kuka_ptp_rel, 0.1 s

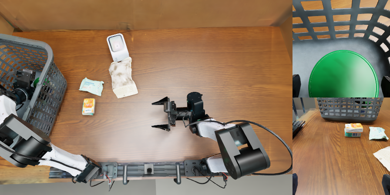R joints 15 93 21 39 -69 -31, 227 -22 112, 4 98 -18, 100 -4 -2, 97. L joints 48 114 81 -32 40 54, 384 507 114, 70 -18 -69, -25 -97 0, 84. Camera 52 18 902, 31 -1 -95, -2 -100 0

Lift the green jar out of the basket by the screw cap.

R: GRIP(97.5)
L: PTP_REL {A1 0.00, A2 -0.08, A3 -0.16, A4 0.34, A5 -0.08, A6 -0.05}
L: GRIP(72.9)
